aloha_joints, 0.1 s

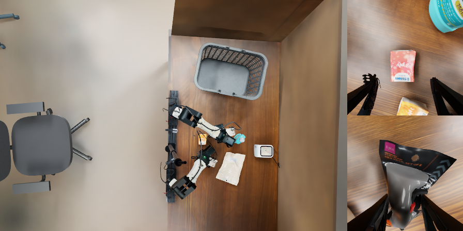R joints 46 98 52 -43 14 64, 219 -78 31, 19 -15 -97, -32 -94 8, 48. L joints -28 101 71 -49 -10 -43, 329 113 90, 24 8 -97, 28 -96 -1, 82. Camera -56 186 2009, 3 2 -100, 100 3 3
[-0.482, 1.770, 1.231, -0.863, -0.183, -0.751, 0.78, 0.808, 1.706, 0.911, -0.757, 0.247, 1.120, 0.46]

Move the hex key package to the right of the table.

[-0.482, 1.770, 1.231, -0.863, -0.183, -0.751, 0.78, 0.704, 1.556, 1.030, -0.928, 0.217, 1.010, 0.03]
